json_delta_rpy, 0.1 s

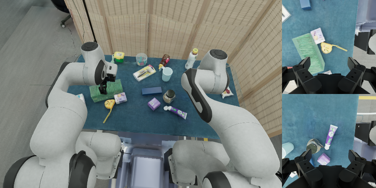R 337 -248 323, 1 1 -100, -100 0 -1, 85. L 338 258 318, 1 -3 -100, -100 -2 -1, 85. Camera -113 26 1106, 47 3 -88, 8 -100 1

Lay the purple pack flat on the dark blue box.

{"right": {"position": {"x": 1.6, "y": 7.4, "z": -7.9}, "rotation": {"roll": 0.0, "pitch": 0.0, "yaw": 1.9}}}
